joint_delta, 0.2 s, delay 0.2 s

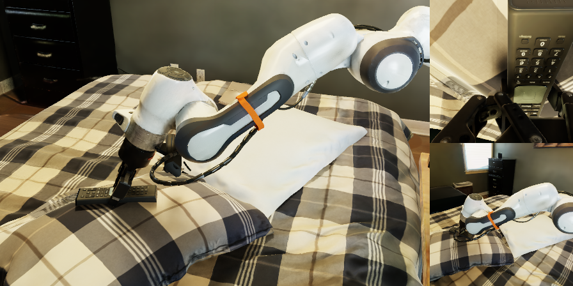R joints 24 67 3 -54 -6 149 2, 810 385 228, 42 19 -89, -43 90 -1, 50. Camera 273 1056 831, 33 -81 -49, -92 -38 0

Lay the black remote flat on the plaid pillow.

R495495504494502499503459
